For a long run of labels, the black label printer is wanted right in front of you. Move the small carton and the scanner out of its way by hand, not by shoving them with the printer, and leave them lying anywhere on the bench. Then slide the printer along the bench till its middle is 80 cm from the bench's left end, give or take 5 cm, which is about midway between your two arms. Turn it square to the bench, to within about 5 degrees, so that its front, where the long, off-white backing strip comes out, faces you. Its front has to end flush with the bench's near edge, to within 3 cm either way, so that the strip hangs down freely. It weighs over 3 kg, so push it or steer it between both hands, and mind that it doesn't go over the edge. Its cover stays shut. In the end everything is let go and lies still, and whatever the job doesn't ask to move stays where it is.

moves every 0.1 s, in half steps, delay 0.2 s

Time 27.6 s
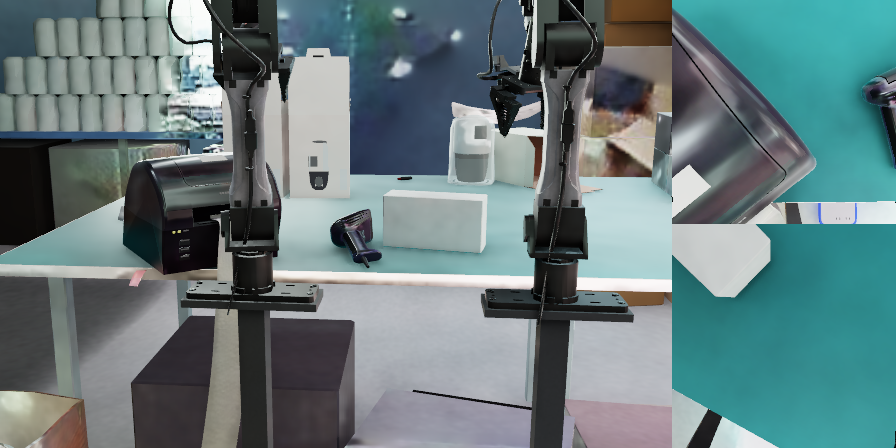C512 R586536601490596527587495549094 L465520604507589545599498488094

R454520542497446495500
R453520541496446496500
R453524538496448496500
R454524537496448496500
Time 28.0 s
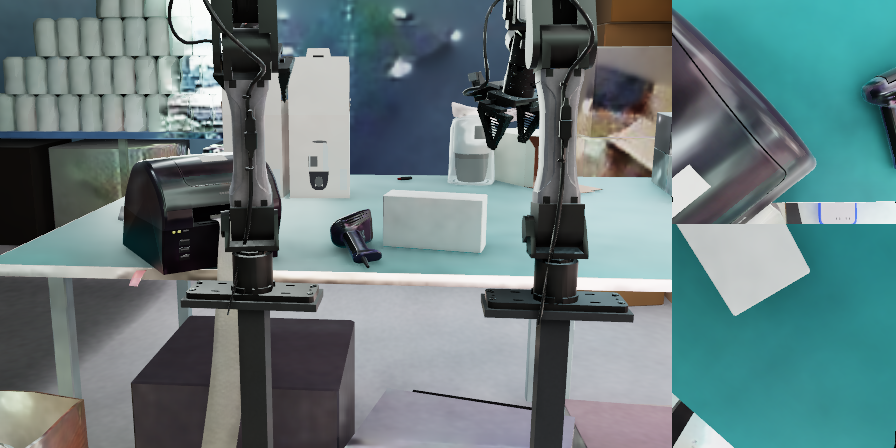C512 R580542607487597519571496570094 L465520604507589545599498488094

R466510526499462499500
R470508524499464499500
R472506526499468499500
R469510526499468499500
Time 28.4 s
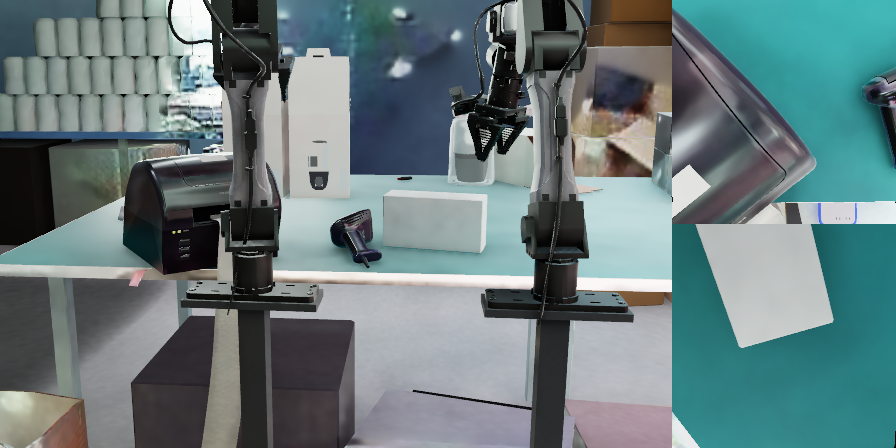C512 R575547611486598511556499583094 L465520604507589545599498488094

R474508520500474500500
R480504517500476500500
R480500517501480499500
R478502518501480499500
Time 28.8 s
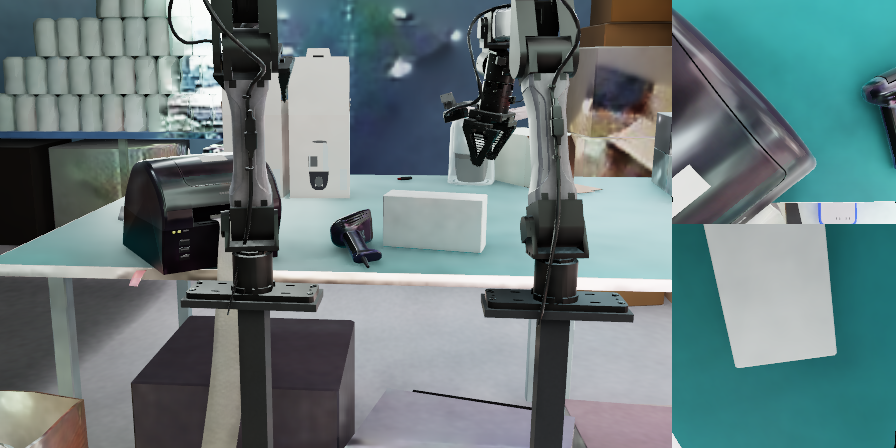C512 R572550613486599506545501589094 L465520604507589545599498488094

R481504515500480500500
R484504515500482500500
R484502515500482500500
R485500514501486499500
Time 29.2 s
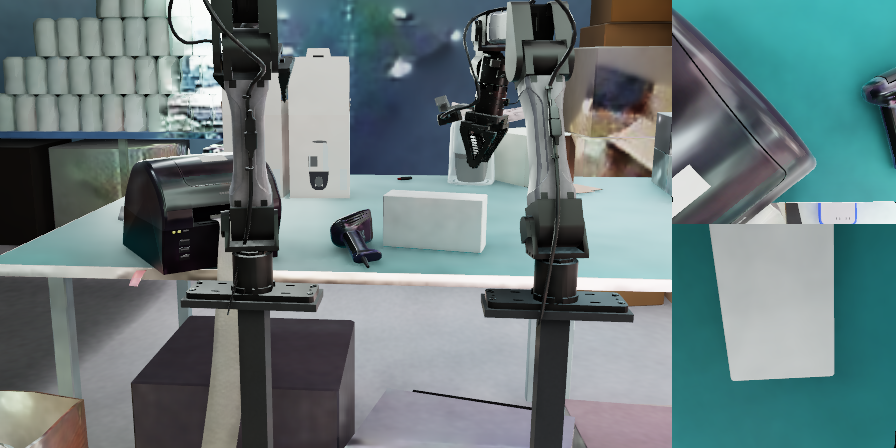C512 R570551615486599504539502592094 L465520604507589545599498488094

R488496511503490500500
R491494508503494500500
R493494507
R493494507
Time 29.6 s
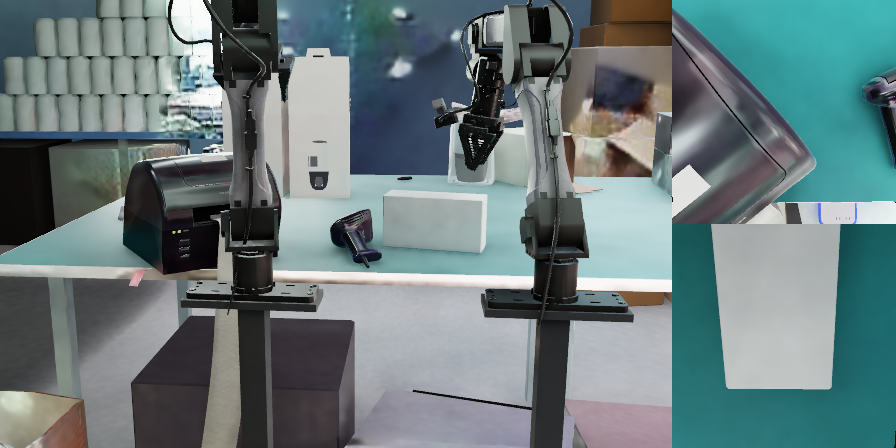C512 R569552616486599502534502594094 L465520604507589545599498488094

R493494507
R495496506
R497498503
hold
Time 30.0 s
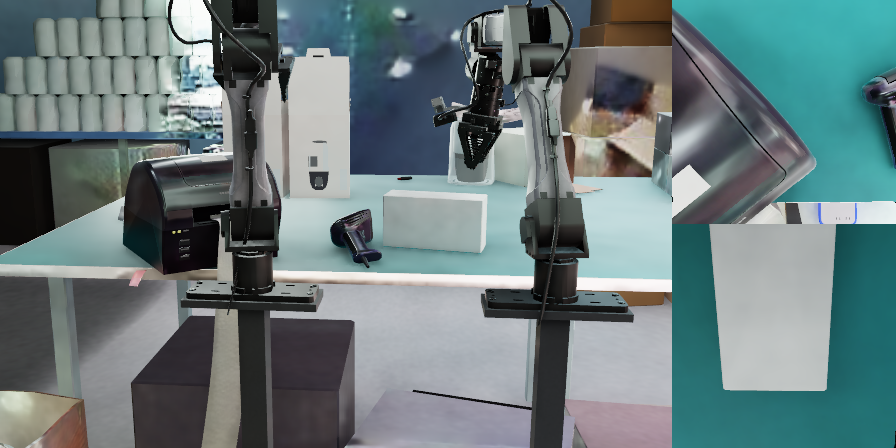C512 R568551617486599504533501594094 L465520604507589545599498488094

hold
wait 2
R485518502
R469536508
R454556507497504500500
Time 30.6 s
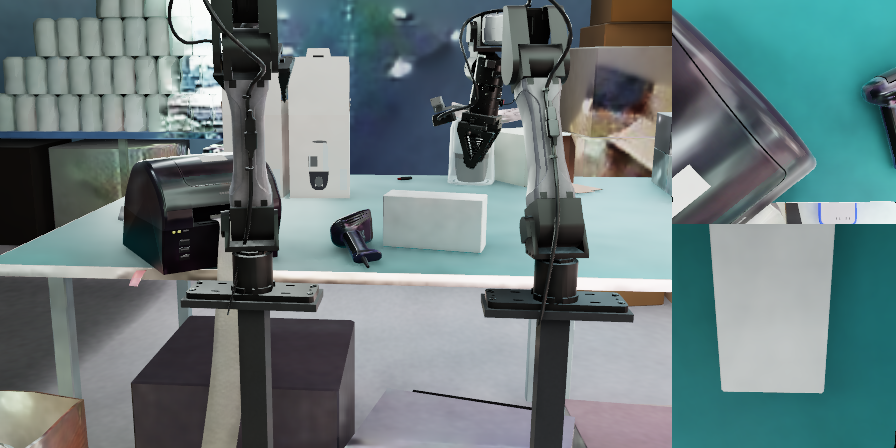C512 R568551617486599504532501595094 L465520604507589545599498488094

R451572502494508500500
R455576500493510499500
R460574500492510501500
R477552496493510499500
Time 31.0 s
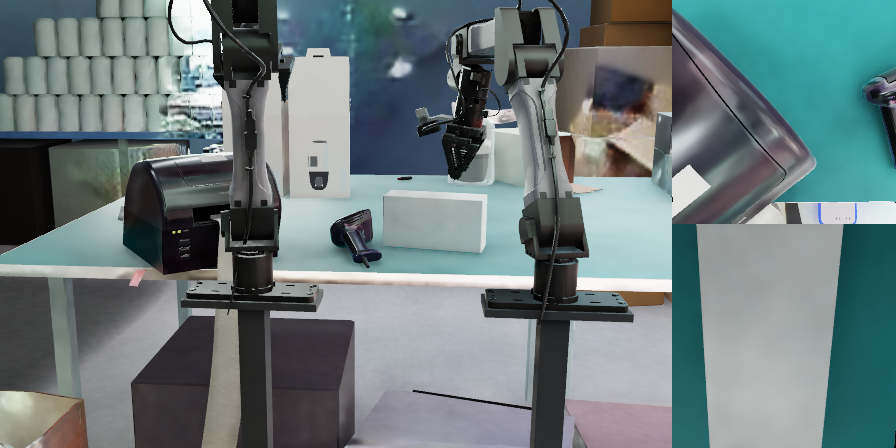C512 R559560620485599506530499595094 L465520604507589545599498488094

R481548497493510499500
R484546500496508499500
R482550500496506499500
R486550495493506499500
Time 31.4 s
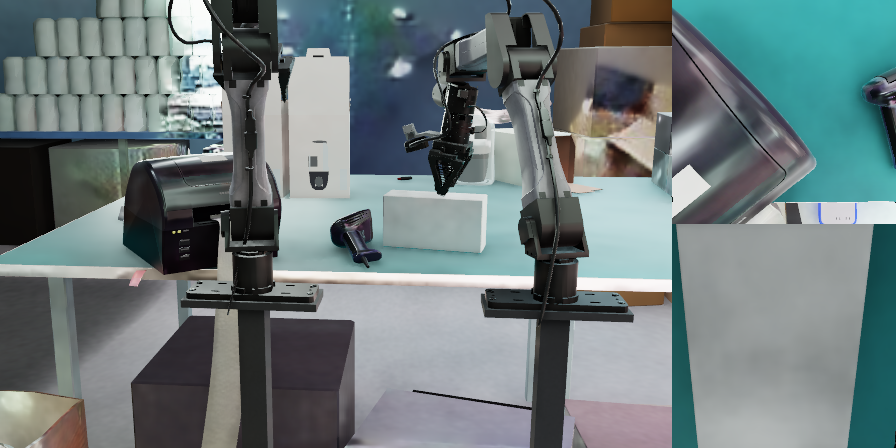C512 R555565621485599505531500595094 L465520604507589545599498488094

R490542494493506499500
R494536495496506499500
R494532495496506499500
R495530493496506499500
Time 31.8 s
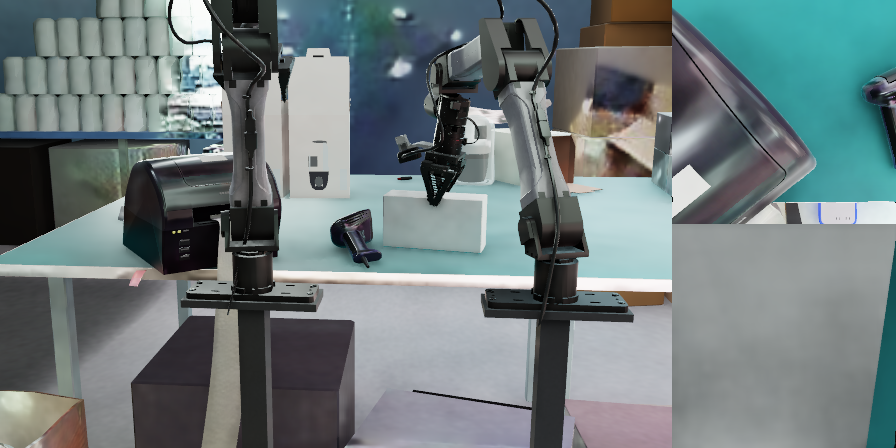C512 R551571622485599505532500595094 L465520604507589545599498488094

R498532493496506499500
R502532491496506499500
R504532490494504498500
R504526490494504498494
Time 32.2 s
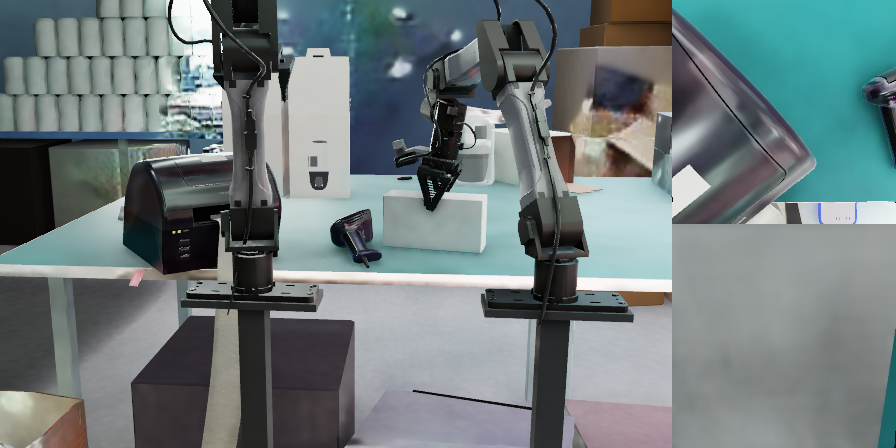C512 R550573622485599505532500595094 L465520604507589545599498488094

R504522490496504499494
R504518490496504499488
R505516491496504499488
R504514493496504499488
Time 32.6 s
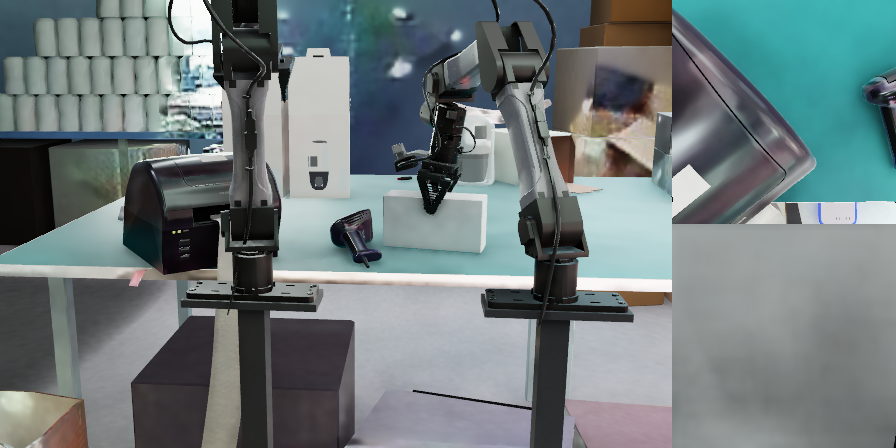C512 R550575622486599505532500595086 L465520604507589545599498488094

R504514493496504499488
R504512493497504500488
R504510496497504500488
R504508496497504500488
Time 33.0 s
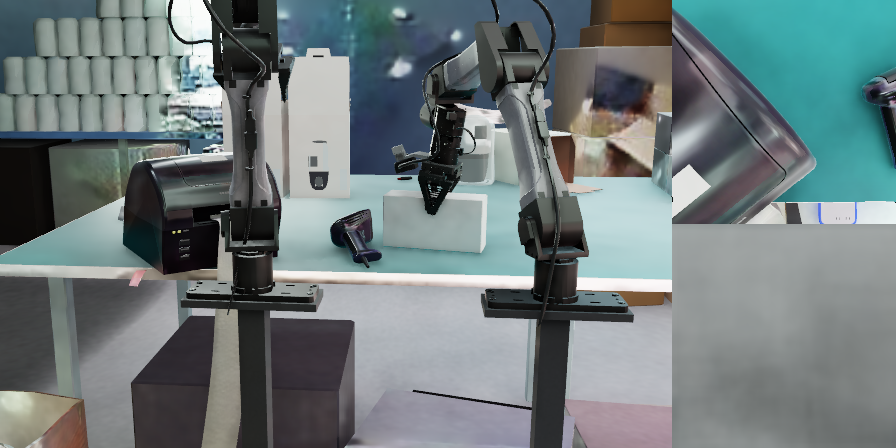C512 R550576621486599504533501595068 L465520604507589545599498488094

R504508496497504500488
R504508496497504500494
R504508496497504500494
R504506496497504500494
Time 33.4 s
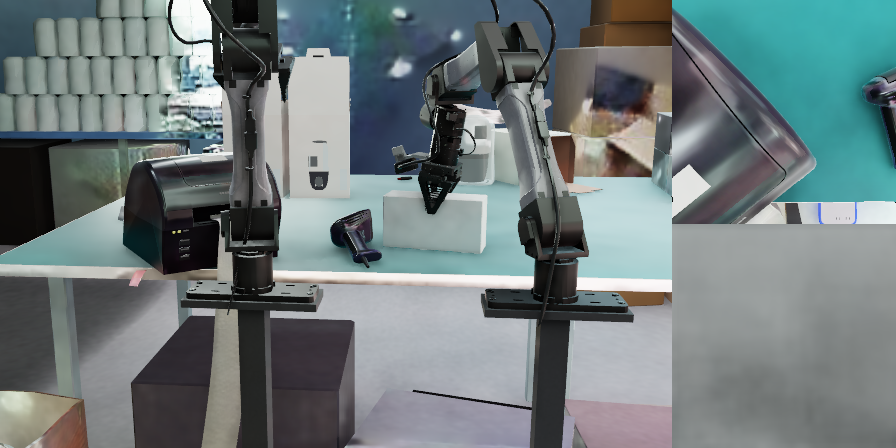C512 R550576621486599504533501595066 L465520604507589545599498488094

R504506496497504500504
R504506496
R504506496
R504506496
R504506496
R504506496
R504506496
R504506496
R504506496
R504506496
R504506496
R504506496
R505478497
R507450495
R541428496500512500500
R571416504507518501500
R593426513511524502500
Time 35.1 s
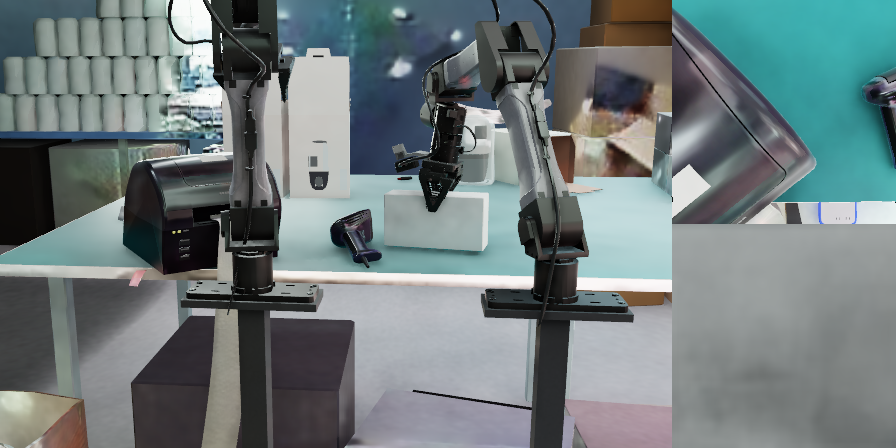C512 R551574618487599498534506594066 L465520604507589545599498488094

R600428514517524502500
R593432507520522502500
R558442501517512502500
R558450498514512502500
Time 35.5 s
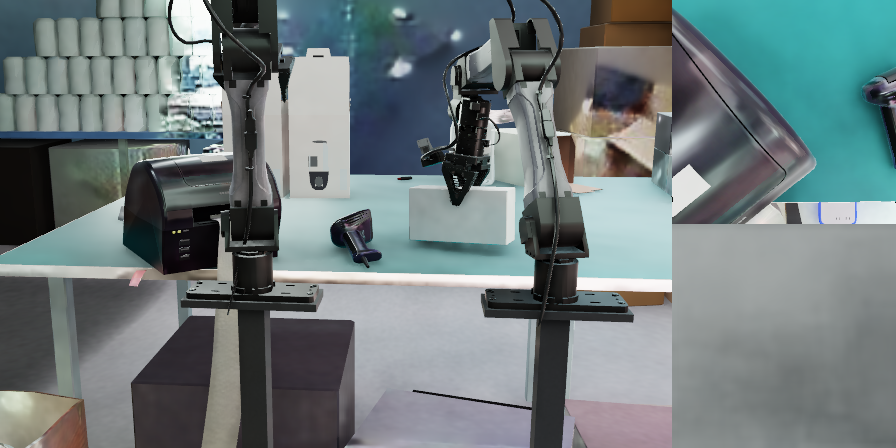C512 R567570618488599499548507588066 L465520604507589545599498488094

R568456499513512501500
R586456496513516501500
R564452500514512502500
R562452499516510500500
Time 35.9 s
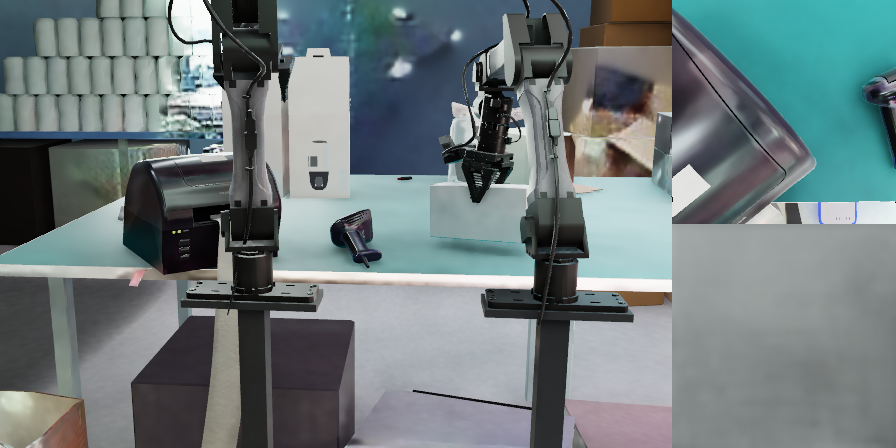C512 R578570617488599500556507582066 L465520604507589545599498488094

R566452497516510500500
R581454497516514500500
R564454500516510500500
R562454499516510500500
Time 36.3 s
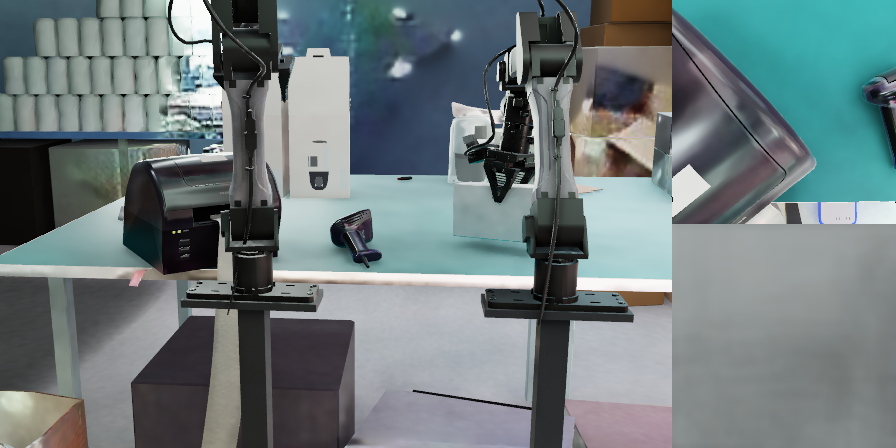C512 R589570615488599501564507577066 L465520604507589545599498488094

R568454499514510499500
R581454497514514499500
R562454499515510498500
R563454505515508498500
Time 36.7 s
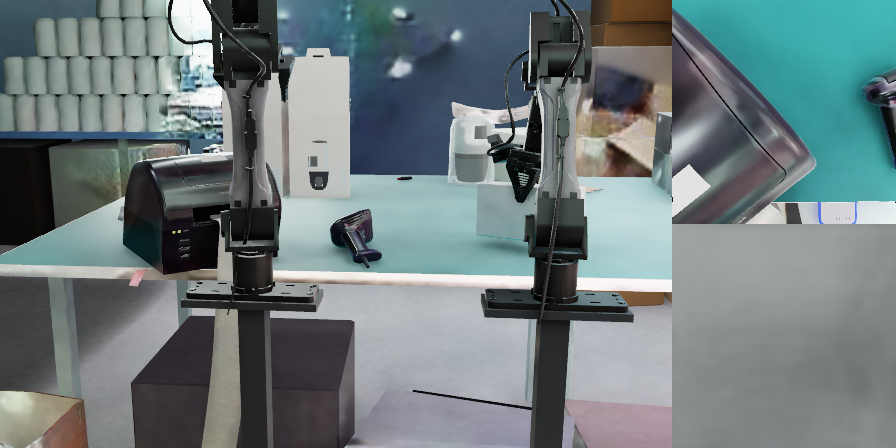C512 R598570614488599502570507571066 L465520604507589545599498488094

R570454503515510498500
R585454503515514498500
R568456507515510498500
R566460507513510498500
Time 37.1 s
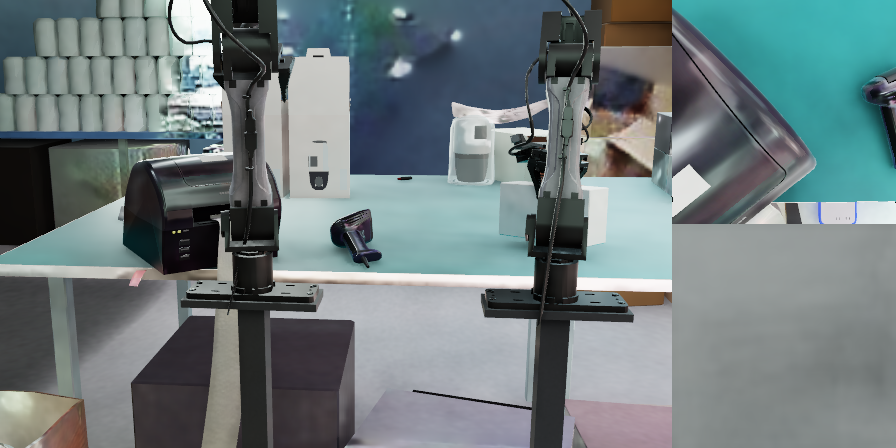C512 R611569612489599505577505564066 L465520604507589545599498488094

R570468506510510498500
R585470506510514498500
R568472504510510498500
R567472503508510499500
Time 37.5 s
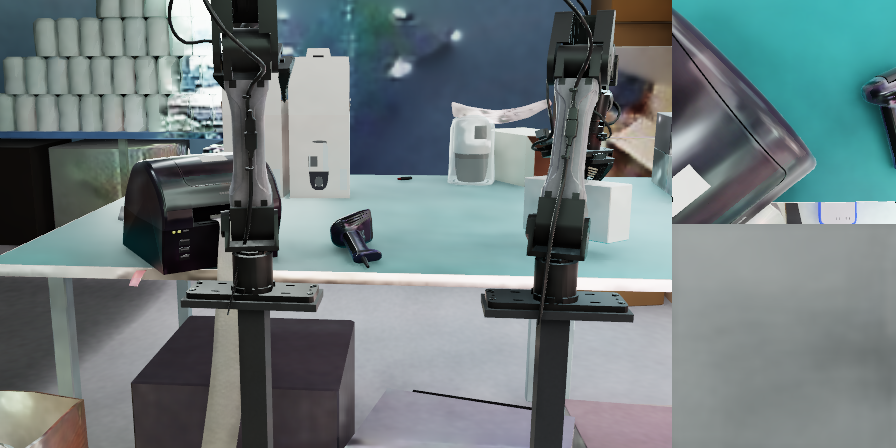C512 R622567612490599507583504556066 L465520604507589545599498488094

R572470503510510498500
R588472503510514498500
R568472502510510498500
R567472503510510498500
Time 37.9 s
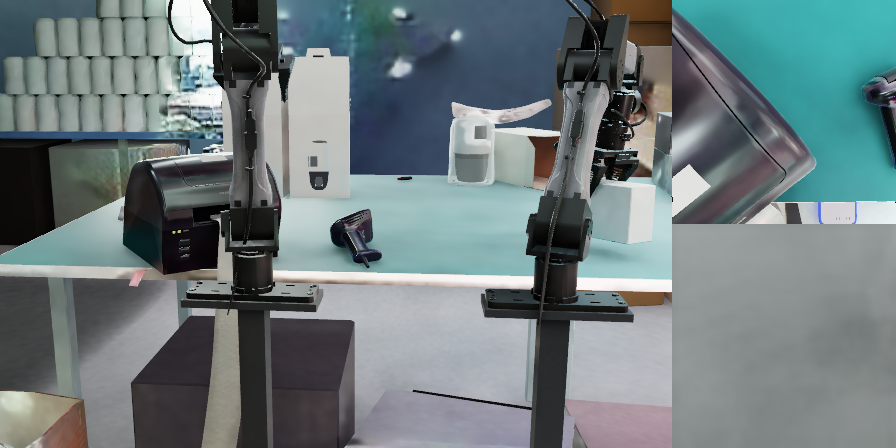C512 R633567610491599508587504548066 L465520604507589545599498488094

R572470503510510498500
R588470503510514498500
R567474500508510497500
R567476500510510495500
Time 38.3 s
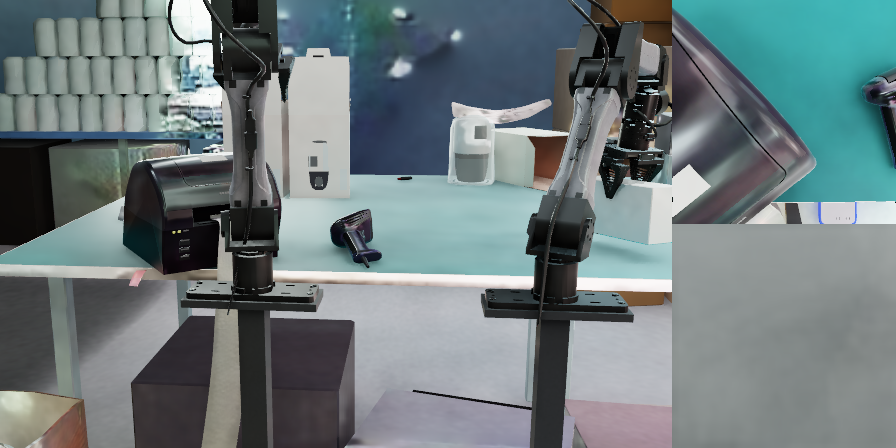C512 R644567609491599509591504541066 L465520604507589545599498488094

R572474500508512497500
R584476502510514495500
R569478497510512495500
R551494497508510497500
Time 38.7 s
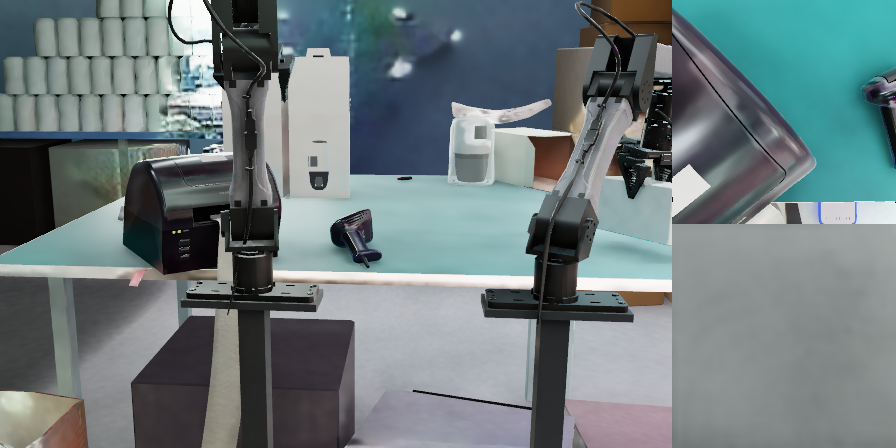C512 R655568609492599510594504534066 L465520604507589545599498488094

R534502501508506497500
R531508504508506497500
R528508501507506498500
R518512495
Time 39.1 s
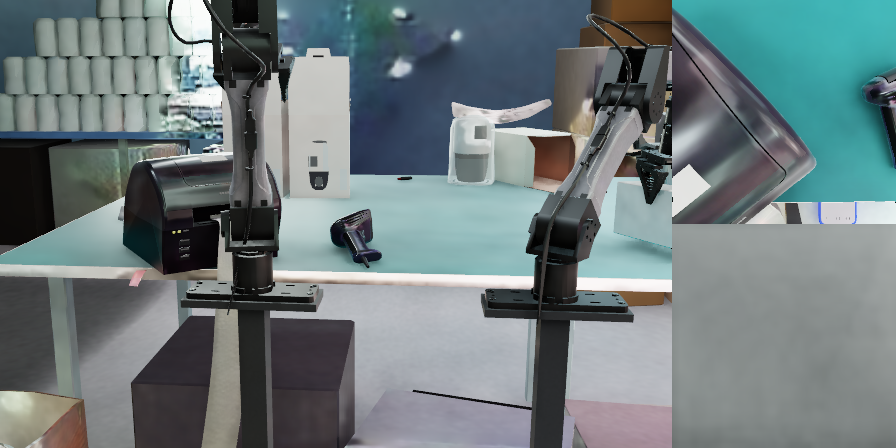C512 R660570608493599511595503530066 L465520604507589545599498488094

R511514496
R507510498
R505502497
R507500498
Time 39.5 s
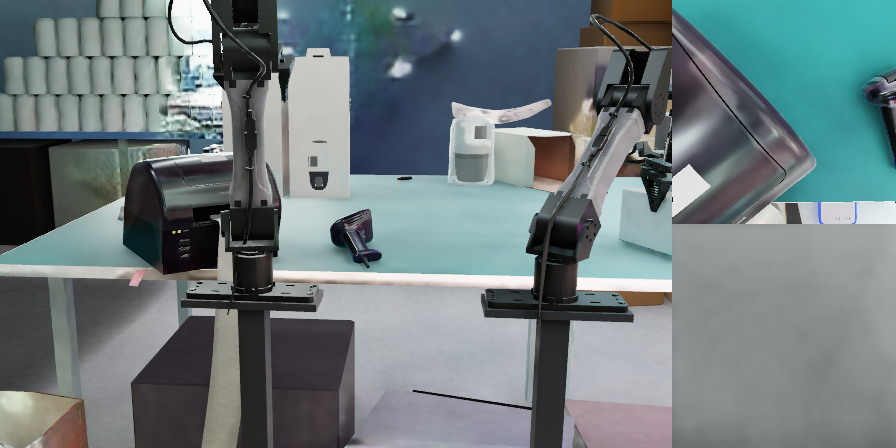C512 R662575608494599511596503528066 L465520604507589545599498488094

R506502500
R506506500
R506510500
R506508500501500499528
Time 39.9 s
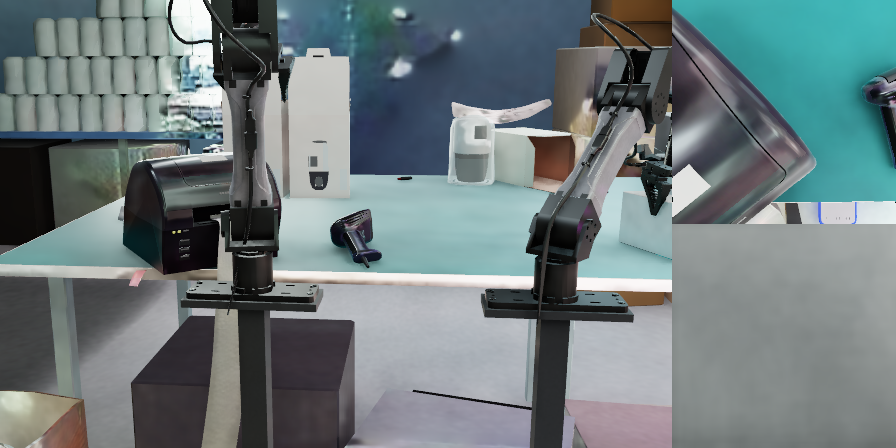C512 R662576608493599512596503527066 L465520604507589545599498488094

R506508500501500499528
R504502498501500499515
R504498498
R504492498
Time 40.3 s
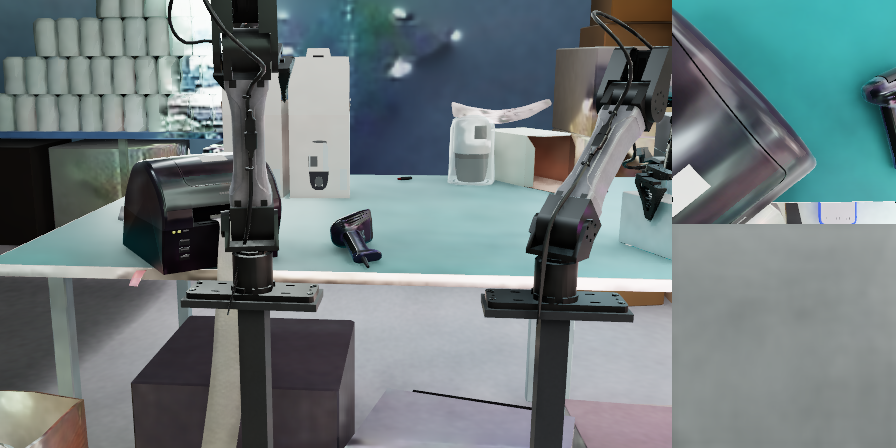C512 R662578608494599513596503527093 L465520604507589545599498488094

R506488500
R506488500
R506488500
R506488500
R504490501
R506490500
R506490500
R504490501
R504490501
R503490503
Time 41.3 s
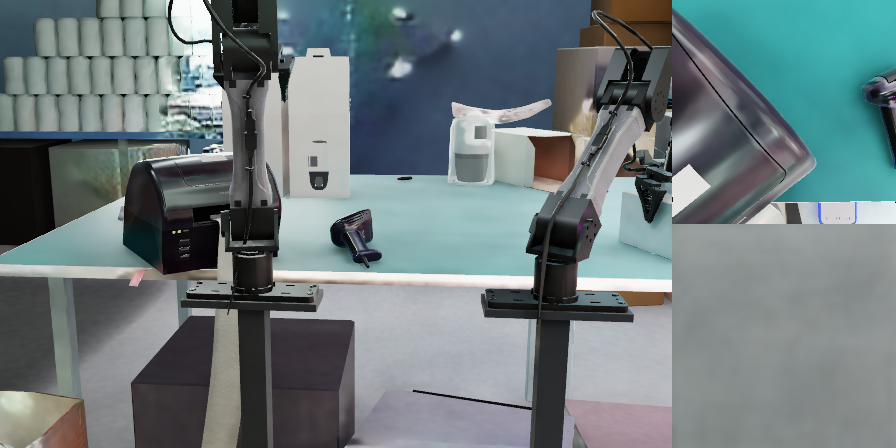C512 R663578607493599512596503527093 L465520604507589545599498488094

R503490503
R503490503
R503490503
R501492501
R500494500
R500496500
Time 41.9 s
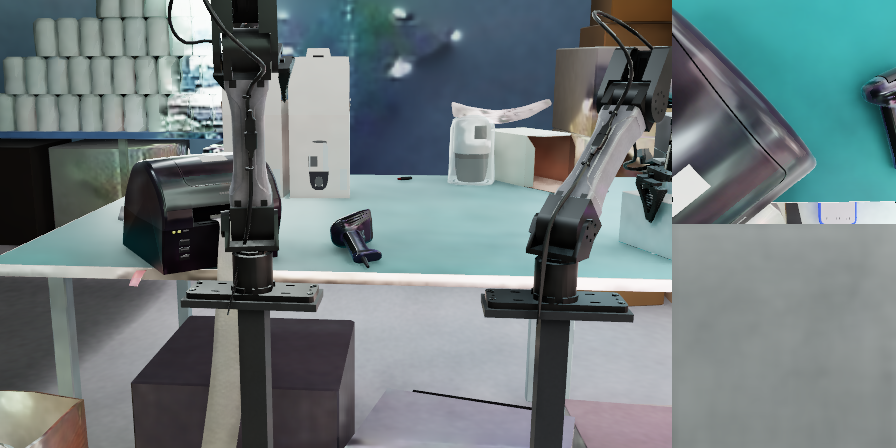C512 R663578608494599513596502527093 L465520604507589545599498488094

hold
hold
hold
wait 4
R500472500
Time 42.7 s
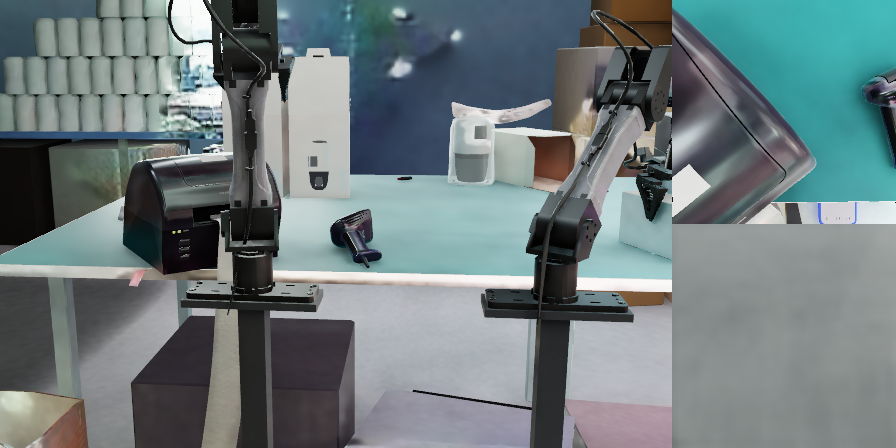C512 R663577608494599513596502527093 L465520604507589545599498488094

R500442500503500497500
R497410503508500494500
R489396501509500492500
R462416501507500495500
R438448504501502499500
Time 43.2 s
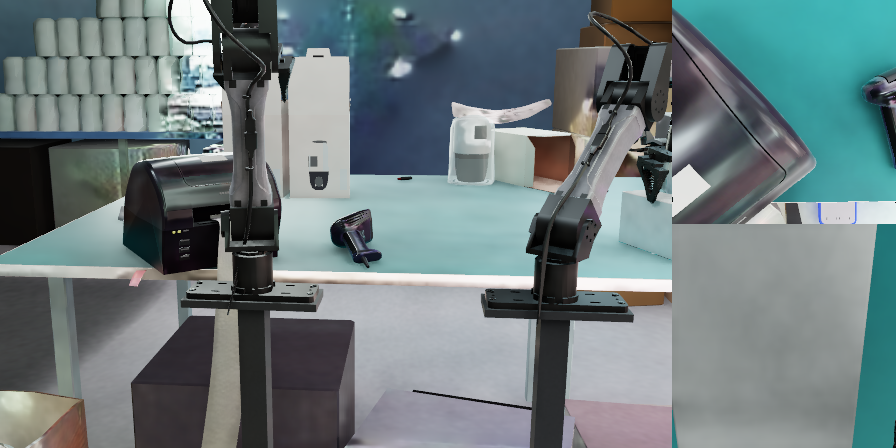C512 R663564608497599516596499527093 L465520604507589545599498488094

R414482501493502507500
R397514505487502512500
R395532503487504512500
R401532500488506511500
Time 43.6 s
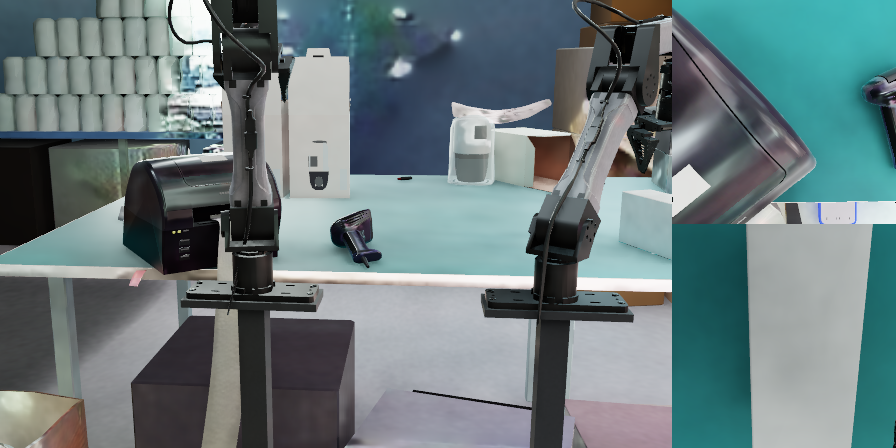C512 R655553607499598519596495527093 L465520604507589545599498488094

R428524497491506508500
R429520499493508505496
R422526498493508505500
R405528496492506506500
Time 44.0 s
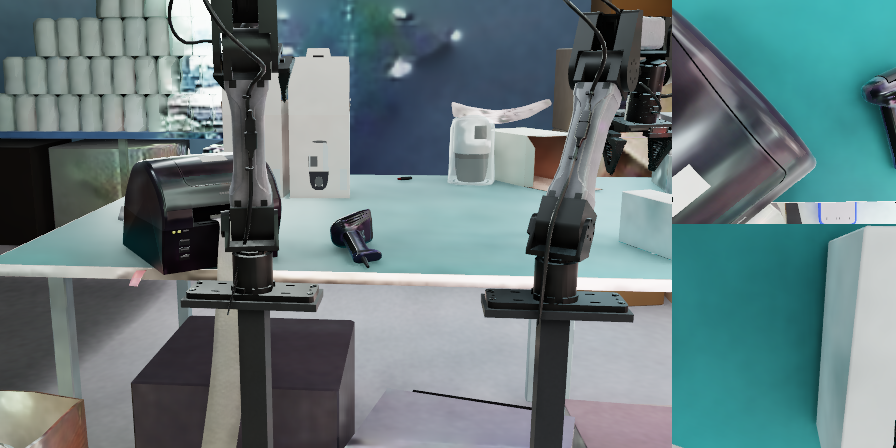C512 R641554607497599515596499527092 L465520604507589545599498488094

R426524499493504505500
R428524497493506505500
R422528495493508505500
R403530494493506505500
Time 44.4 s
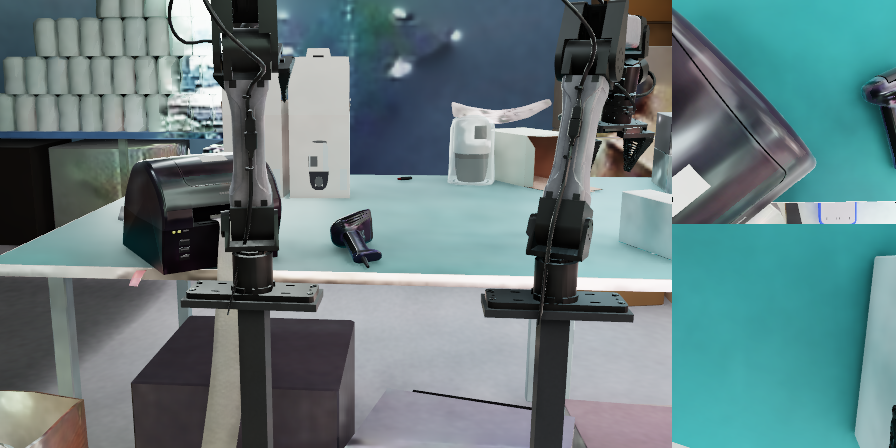C512 R630554607497599515596499527090 L465520604507589545599498488094

R426526496493506505500
R429526493493508505500
R423530493492508503500
R406530491490508505500
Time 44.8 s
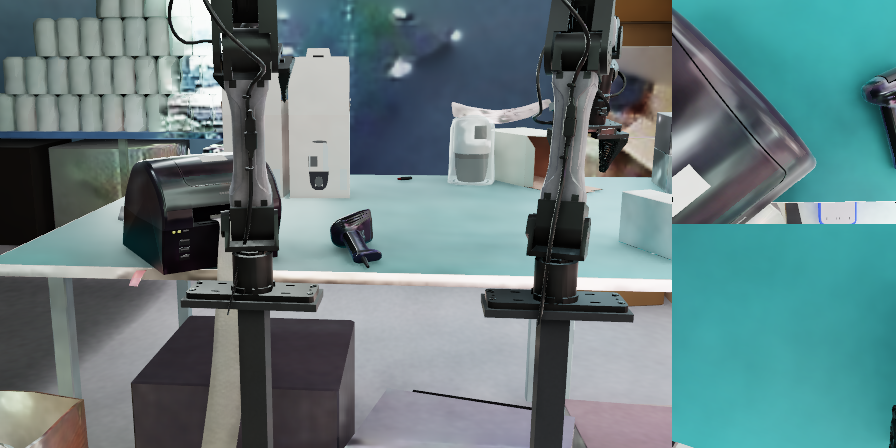C512 R617555607497599516597499526090 L465520604507589545599498488094

R427526494492506503500
R432526493493508502494
R424530492493508502494
R407532490492508503500
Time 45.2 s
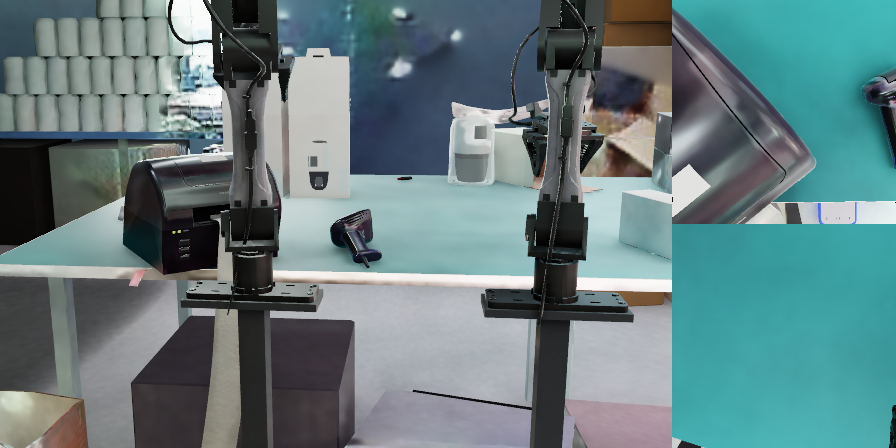C512 R606555607496599516597499525087 L465520604507589545599498488094

R430528491492508503500
R433528491492510503500
R427530492492510501500
R409532488492508501500
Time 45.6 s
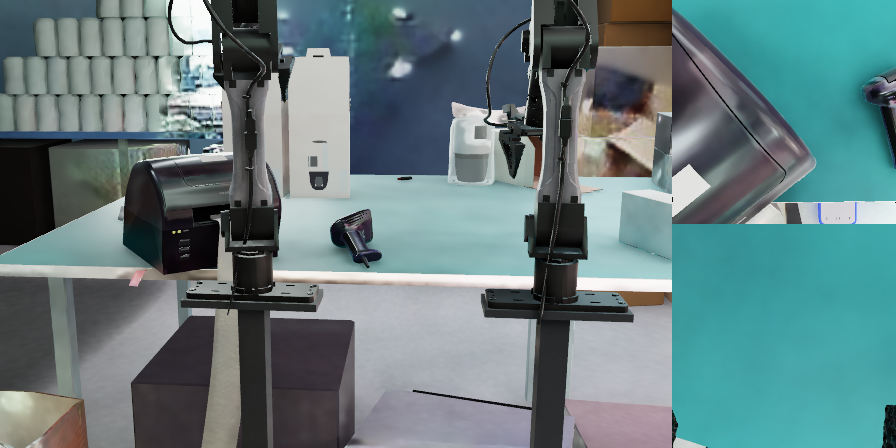C512 R594556607496599516597500524084 L465520604507589545599498488094

R433530488492508501500
R437528487492510501500
R431530490492510501500
R411530488492508501500
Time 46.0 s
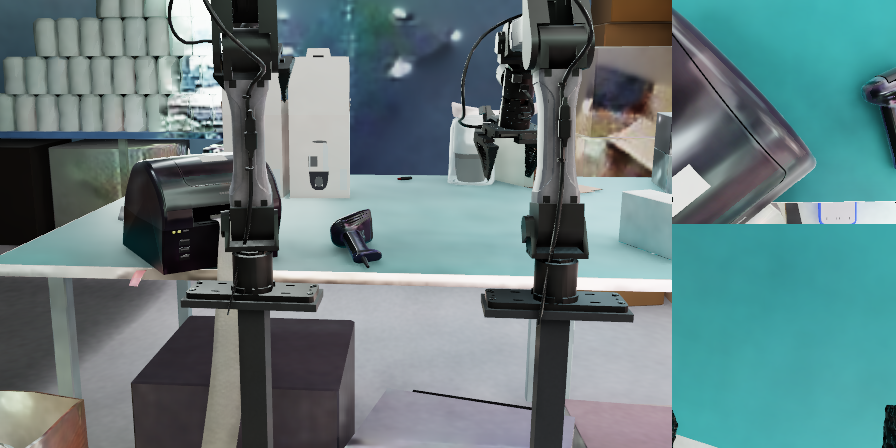C512 R582556607496599515597501524084 L465520604507589545599498488094

R436530488491508498500
R437532487491510498494
R431534490491510498494
R414534488491508498500
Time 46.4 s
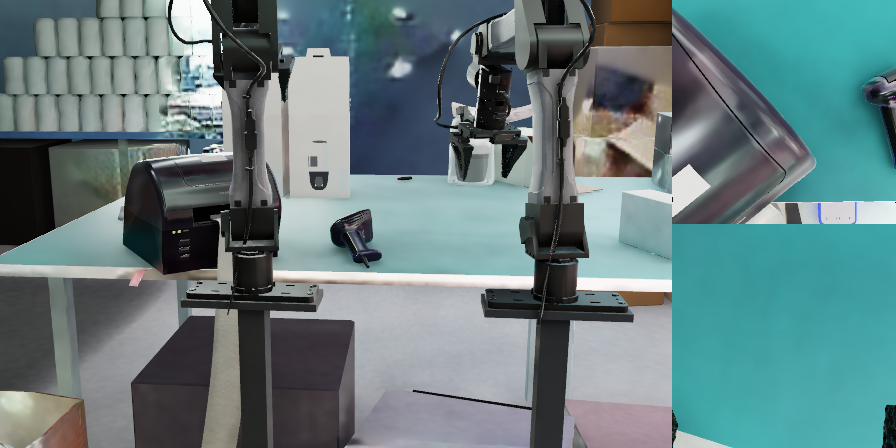C512 R571557606495599516597501523083 L465520604507589545599498488094

R437536492491508498500
R439536497490510496500
R431538500490510496500
R412540500490508496500
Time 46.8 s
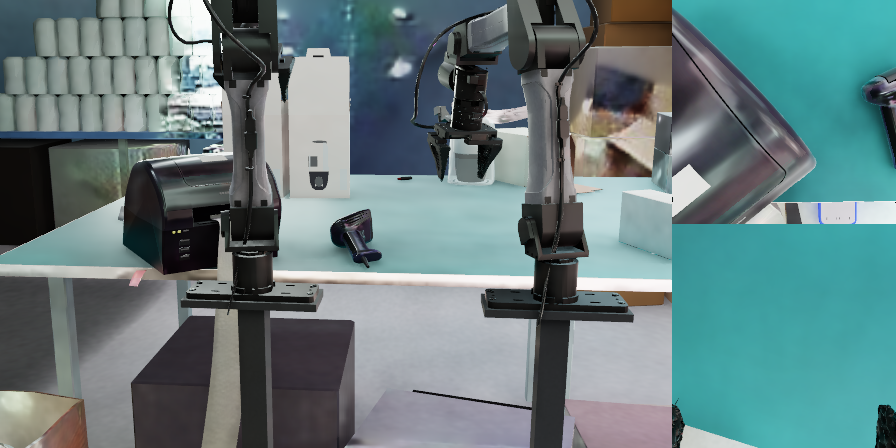C512 R559557605495599516598501522079 L465520604507589545599498488094

R435536498490508496500
R436536500491508495500
R431534500491508495500
R412538497491508495500
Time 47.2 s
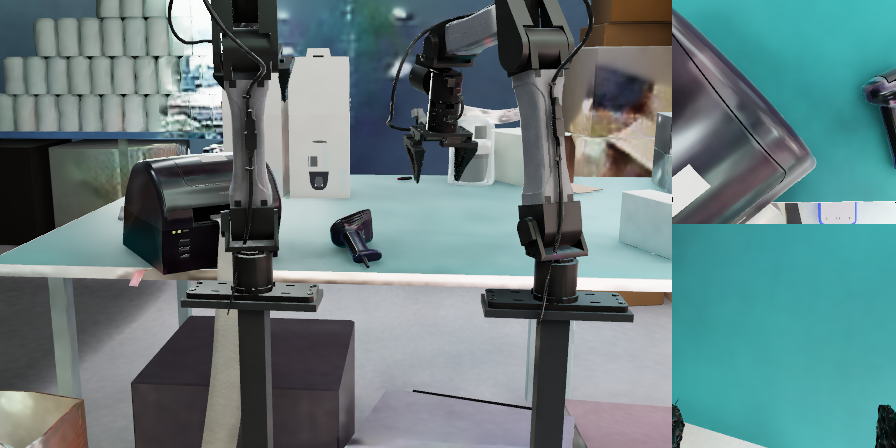C512 R547557605495599516598502521079 L465520604507589545599498488094

R436540494490508494500
R437540495490508494495
R432538498491508492495
R415540497493508493500
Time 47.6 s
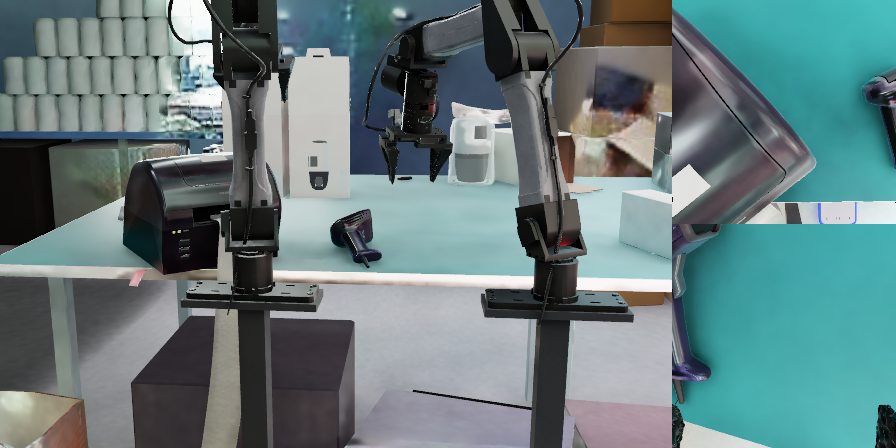C512 R536558605495599515598502520077 L465520604507589545599498488094

R434542493491506492500
R444542493491508492500
R450540496492508491500
R447540496492506491500
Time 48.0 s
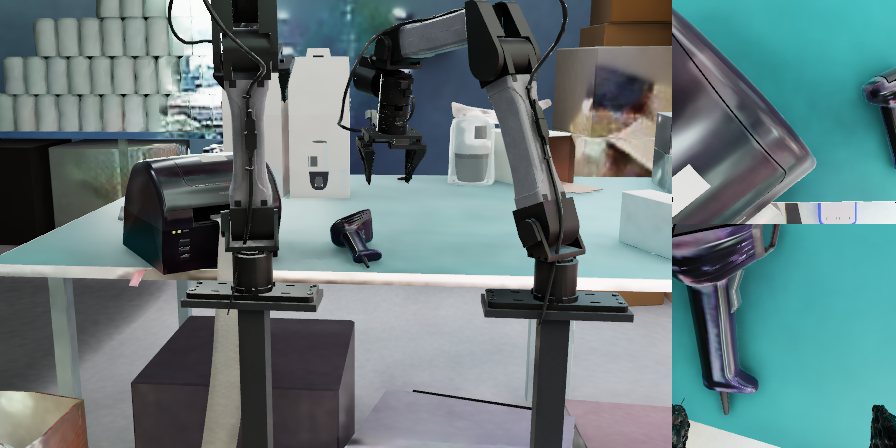C512 R524558605494599515598503519074 L465520604507589545599498488094

R451542494492506491500
R461542495492506491500
R471542496494504492500
R476542494492504491500
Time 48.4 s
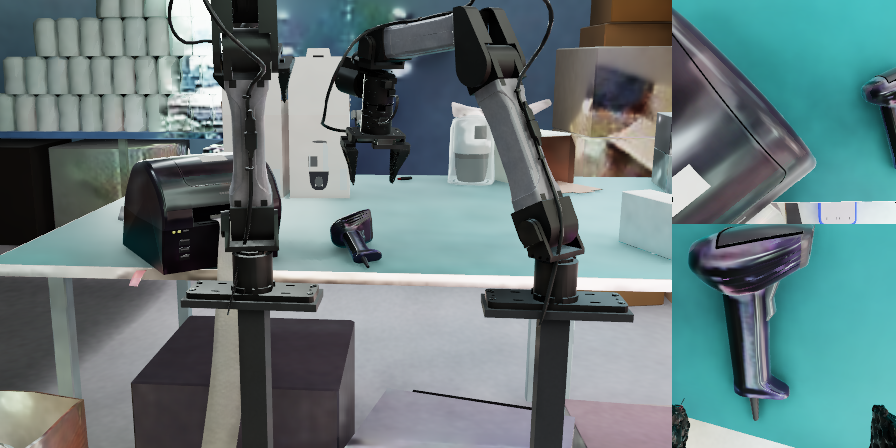C512 R517558605494599515598503518074 L465520604507589545599498488094

R478542494492504491500
R476544494492502491500
R476544494492502491500
R474544493492502491500
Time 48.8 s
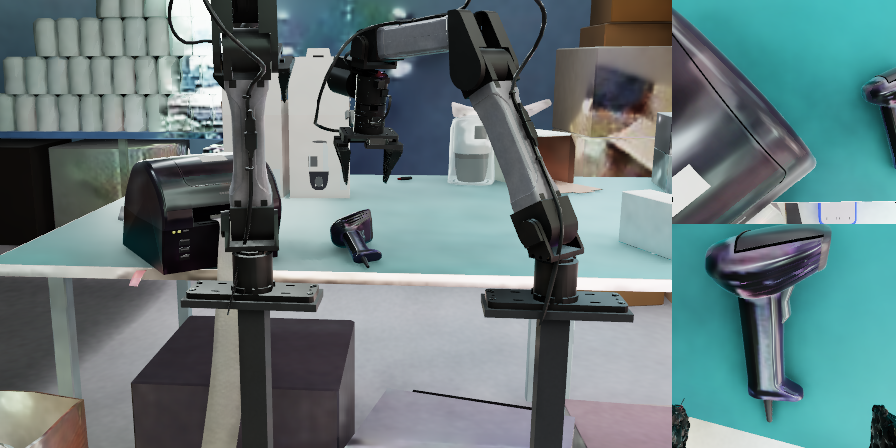C512 R514558605494599515599503517074 L465520604507589545599498488094

R480544493492502491500
R485544492492502491500
R490544494492502491500
R493544493492502491500
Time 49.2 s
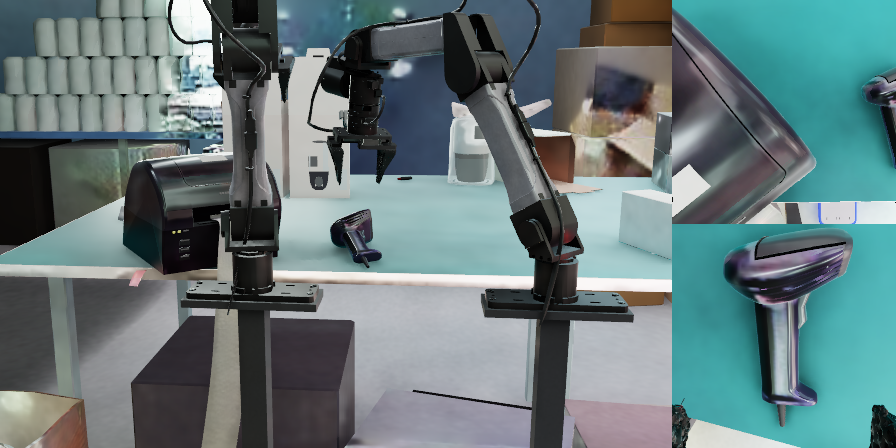C512 R511558605494599515599504516074 L465520604507589545599498488094

R493544493494500489500
R494544492492500488500
R495538493492500491500
R497522497
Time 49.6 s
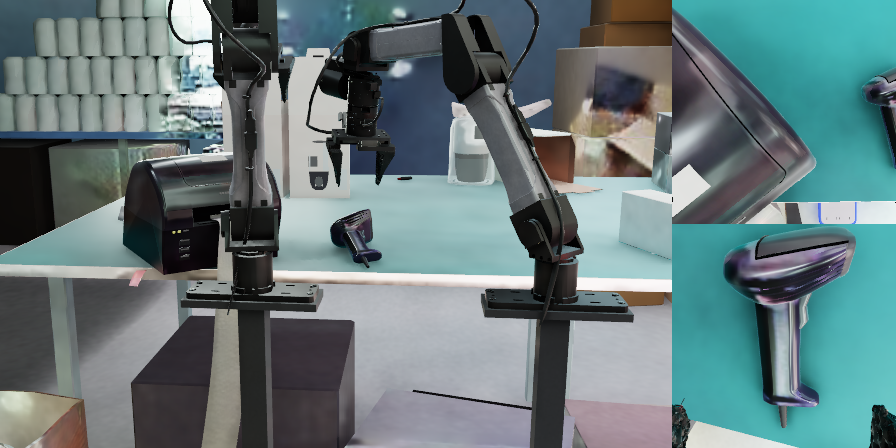C512 R511561605496599514599501516074 L465520604507589545599498488094

R499504501
hold
hold
hold
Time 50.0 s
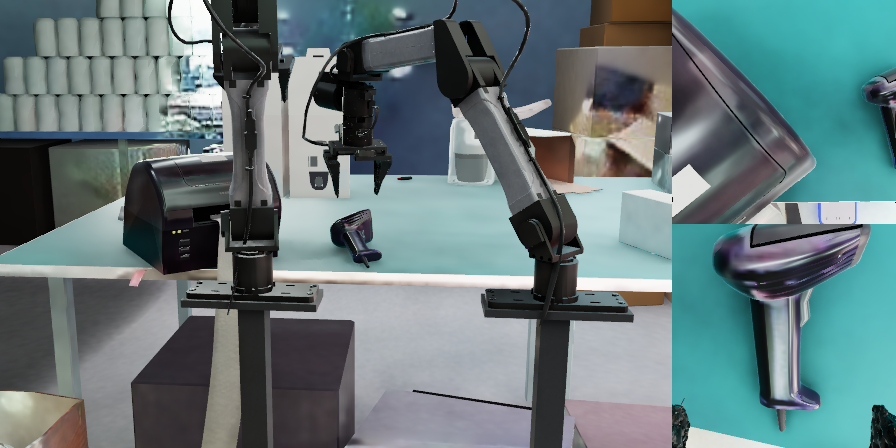C512 R511564605499599512599500516074 L465520604507589545599498488094

hold
R499526501493498499500
R497552503487498497500
R499580504480498496500
R499592504476496497500
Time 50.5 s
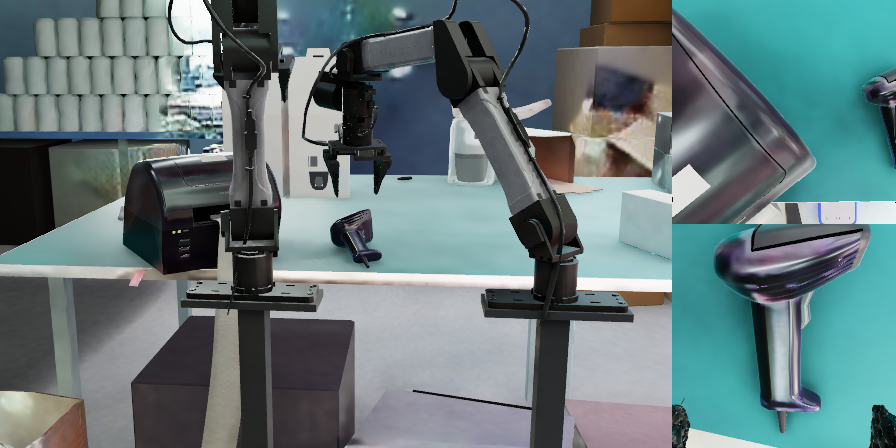C512 R510566605500599511599499516074 L465520604507589545599498488094

R497564503480496501500
R498552509488498505500
R499542513493498507500
R501544514496500507500
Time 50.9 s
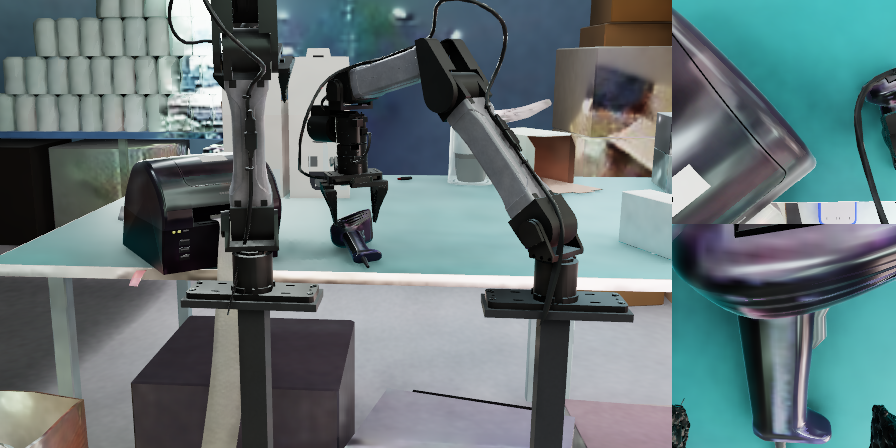C512 R510579604504600500598496517074 L465520604507589545599498488094

R509552502493500502500
R514554496490500499500
R515550495490500499500
R514542496492500501500
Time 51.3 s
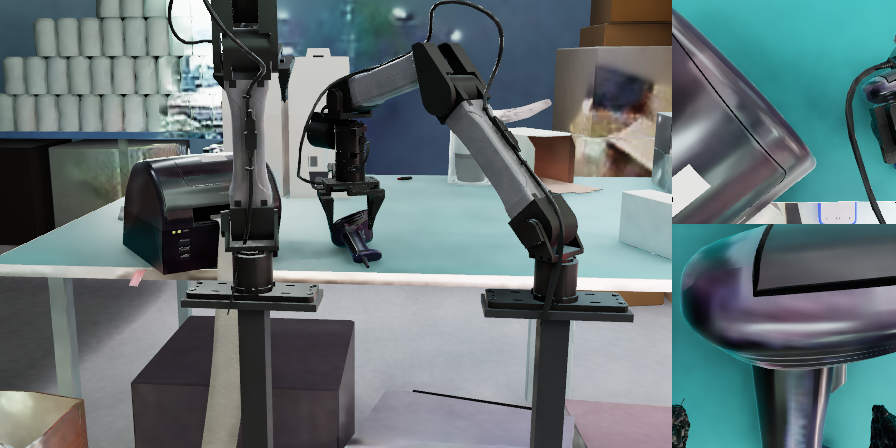C512 R508584606501600502598498517074 L465520604507589545599498488094

R514538496492500501500
R514532496492498501500
R515534495492498501500
R515536495492500501500
